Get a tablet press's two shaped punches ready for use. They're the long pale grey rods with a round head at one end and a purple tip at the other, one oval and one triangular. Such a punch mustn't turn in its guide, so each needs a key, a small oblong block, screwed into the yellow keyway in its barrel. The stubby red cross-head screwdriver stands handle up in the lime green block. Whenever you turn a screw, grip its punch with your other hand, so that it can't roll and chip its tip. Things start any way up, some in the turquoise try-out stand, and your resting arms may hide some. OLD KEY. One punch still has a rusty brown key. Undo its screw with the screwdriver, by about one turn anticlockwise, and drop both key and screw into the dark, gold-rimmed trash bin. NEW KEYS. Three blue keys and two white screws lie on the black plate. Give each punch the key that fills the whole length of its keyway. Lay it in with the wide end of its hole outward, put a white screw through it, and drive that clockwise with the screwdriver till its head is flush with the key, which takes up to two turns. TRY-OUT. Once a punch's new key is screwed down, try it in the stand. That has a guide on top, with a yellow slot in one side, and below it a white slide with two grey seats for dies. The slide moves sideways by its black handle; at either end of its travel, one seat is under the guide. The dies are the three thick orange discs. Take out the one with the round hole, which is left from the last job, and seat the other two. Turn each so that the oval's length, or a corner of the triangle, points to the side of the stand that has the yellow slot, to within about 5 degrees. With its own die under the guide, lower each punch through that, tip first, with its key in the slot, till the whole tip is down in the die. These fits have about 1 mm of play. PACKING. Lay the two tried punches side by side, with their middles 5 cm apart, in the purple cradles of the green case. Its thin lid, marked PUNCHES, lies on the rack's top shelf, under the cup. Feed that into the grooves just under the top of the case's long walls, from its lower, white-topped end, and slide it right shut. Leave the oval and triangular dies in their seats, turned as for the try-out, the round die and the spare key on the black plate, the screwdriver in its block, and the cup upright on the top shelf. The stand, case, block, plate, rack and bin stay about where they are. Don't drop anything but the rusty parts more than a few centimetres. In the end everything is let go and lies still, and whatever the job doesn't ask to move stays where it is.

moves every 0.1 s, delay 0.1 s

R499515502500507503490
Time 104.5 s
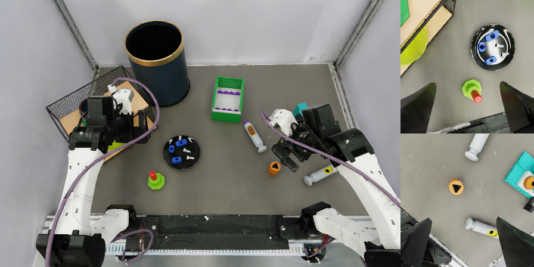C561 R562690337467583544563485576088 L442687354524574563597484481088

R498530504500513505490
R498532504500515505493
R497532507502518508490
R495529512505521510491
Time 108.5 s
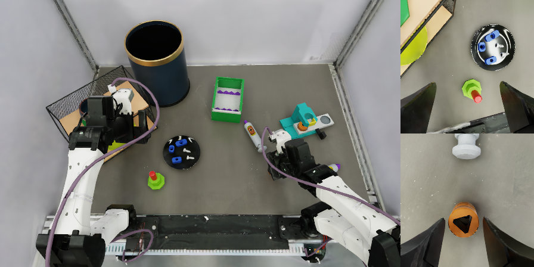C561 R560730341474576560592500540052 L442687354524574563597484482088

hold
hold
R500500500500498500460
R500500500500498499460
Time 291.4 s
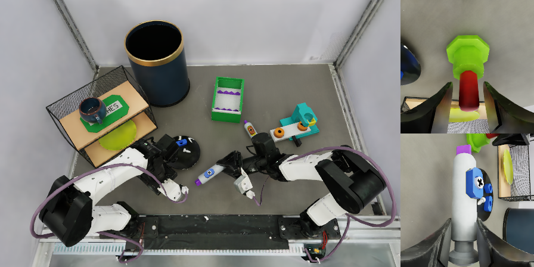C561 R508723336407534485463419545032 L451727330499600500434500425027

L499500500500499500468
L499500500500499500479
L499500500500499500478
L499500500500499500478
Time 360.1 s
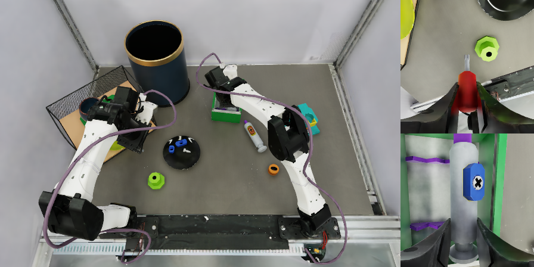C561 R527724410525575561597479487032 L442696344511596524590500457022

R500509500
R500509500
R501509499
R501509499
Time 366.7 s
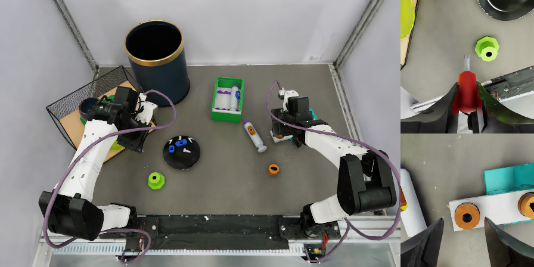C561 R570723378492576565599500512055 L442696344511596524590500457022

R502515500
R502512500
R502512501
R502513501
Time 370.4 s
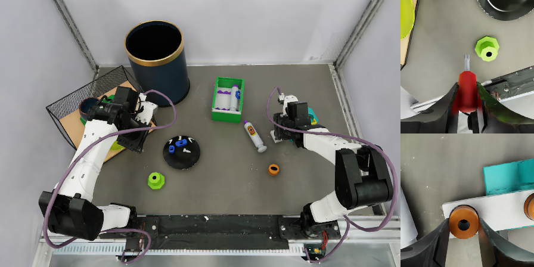C561 R571730377493576564599500511038 L442696344511596524590500457022

R500487501
R500487501
R500488502
R500491504
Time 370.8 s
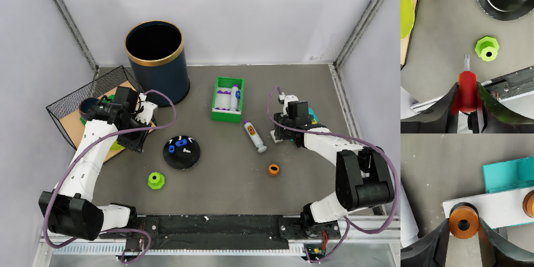C561 R571729376493577563599500511038 L442696344511596524590500457022

R500494505
R500496505
R500497504
R499497504
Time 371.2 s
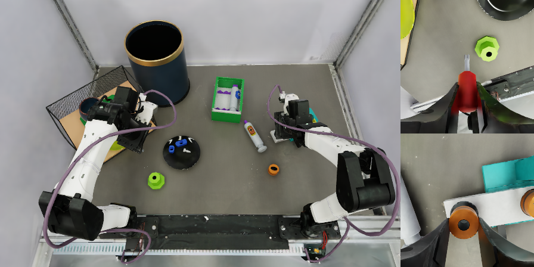C561 R571728377493577564599500511038 L442696344511596524590500457022

R500498504
R500498503
R500498503
R499498503
R499498503
R500499502
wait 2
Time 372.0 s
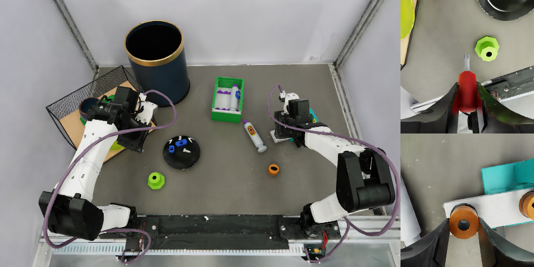C561 R571727378493576565599500511038 L442696344511596524590500457022

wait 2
R500492499
R500483499
R488476496498499501490
R477474491497499501490
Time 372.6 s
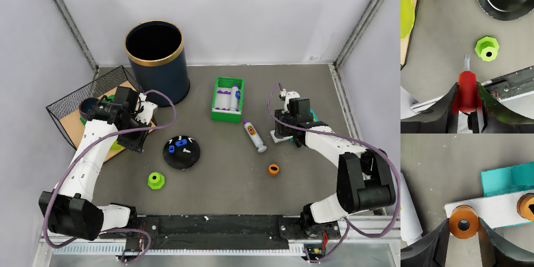C561 R571722379493574567599500510038 L442696344511596524590500457022

R465487483494500500490
R455501476491499500490
R454512474489500500490
R469514478490502499490
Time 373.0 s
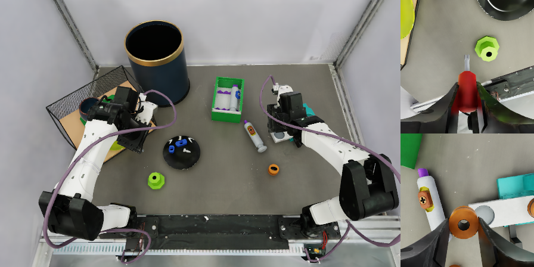C561 R558716377489574566599502514038 L442696344511596524590500457022

R470514482491503498490
R468515482492503498490
R461515481492502497490
R468514483493502497490
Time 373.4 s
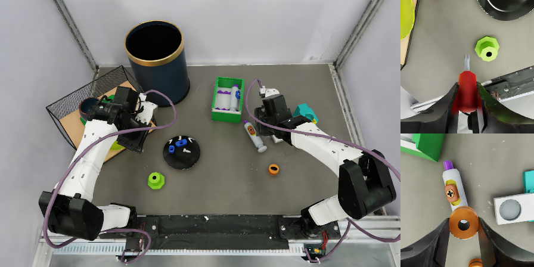C561 R546717373488576564599504514038 L442696344511596524590500457022

R470514483493503497490
R470514483494504496490
R464515482494503496490
R470515483494502496490
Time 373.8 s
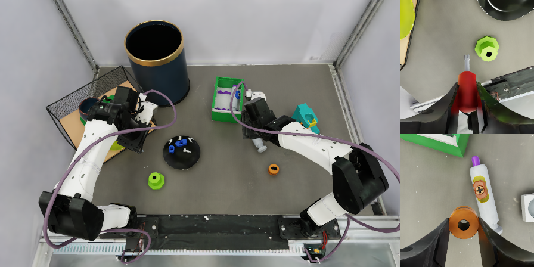C561 R534717371488577562599505514038 L442696344511596524590500457022

R471515483494502495490
R472514483495503495490
R465514482496502494490
R472515482496501495490
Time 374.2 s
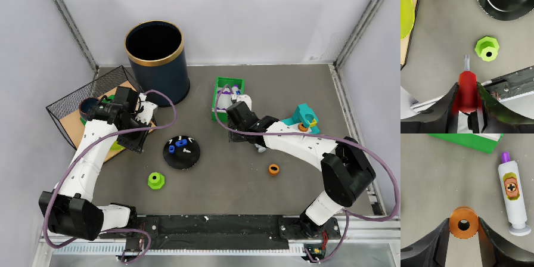C561 R522718368487578561599506514038 L442696344511596524590500457022

R473515482496502494490
R474515483496503493490
R467514483497502493490
R473515483497501493490
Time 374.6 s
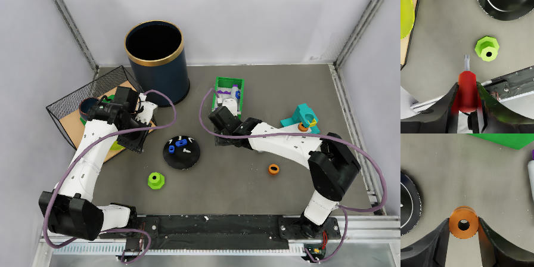C561 R510718365486578561599507514038 L442696344511596524590500457022

R476516481497501493490
R477516483498502492490
R470515483499502493490
R475515483499501493490
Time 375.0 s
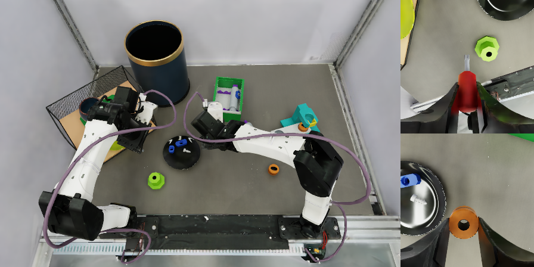C561 R498719362486578561599507514038 L442696344511596524590500457022

R476517482499501492490
R477516483500501492490
R470516484501501492490
R478516483500500492490
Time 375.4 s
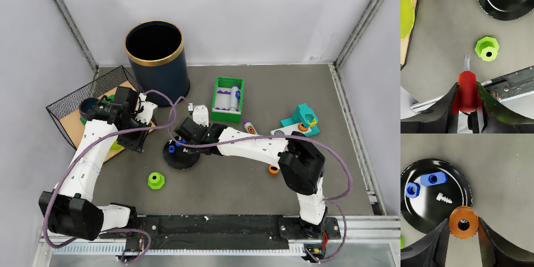C561 R484720359484577562598508516038 L442696344511596524590500457022

R478519482500500492490
R481520484501501491490
R479520486502501492490
R483521486501500492490
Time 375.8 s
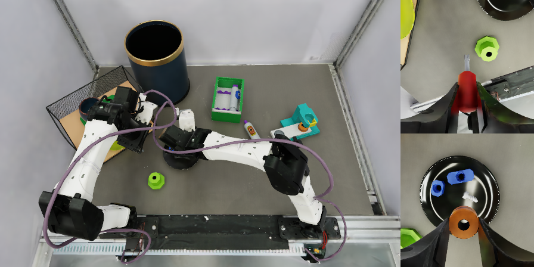C561 R475721357483576563598508516038 L442696344511596524590500457022

R494526486500500491490
R502529490500501491490
R506530493500501491490
R506528494501501492490
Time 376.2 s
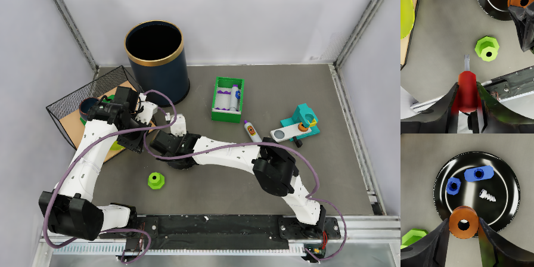C561 R471725355484576563598507516038 L442696344511596524590500457022

R505526493501500493490
R505525494501500493490
R507527493500500493490
R509530493500500492490
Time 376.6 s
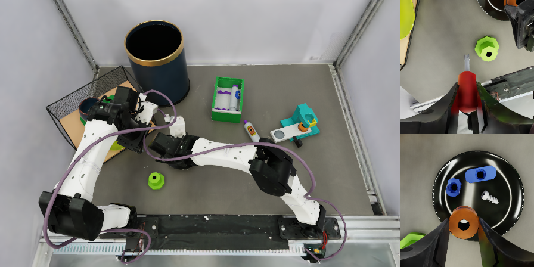C561 R469726355484575564598508516038 L442696344511596524590500457022

R510532492500500492490
R511530492500500491490
R512529491499500491490
R513527491499500491490
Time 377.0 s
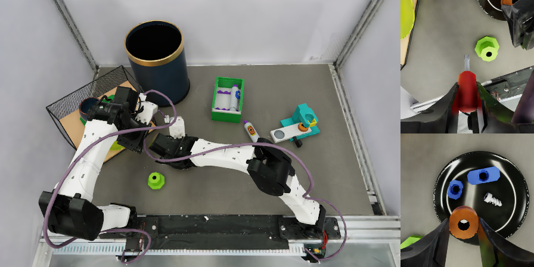C561 R469728355483575564598508516038 L442696344511596524590500457022

R513525491499500491490
R513524491499500491490
R513524491499500491490
R512522491499499491490
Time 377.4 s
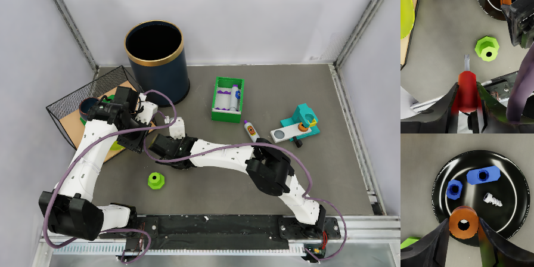C561 R469730355485575564599507516038 L442696344511596524590500457022

R510516493499499493490
R507507496500500496490
R505500500
R504500499
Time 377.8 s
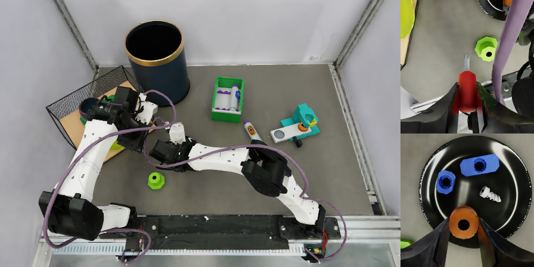C561 R471734353488576564599502516038 L442696344511596524590500457022

R504500499
R503500499
R503500499
R503500499
R502500499
R502500499
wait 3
R501500499499499499515
R501500499499499499515
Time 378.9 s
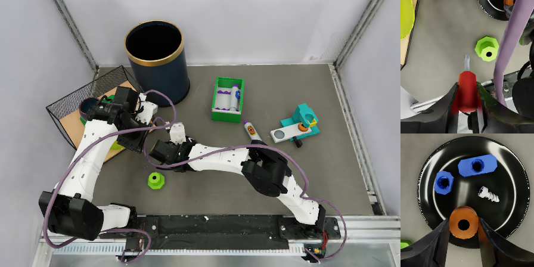C561 R471734353488576564599502516038 L442696344511596524590500457022

R501500499499499499514
R497497501
R493495503501500503500
R492495503501500504500
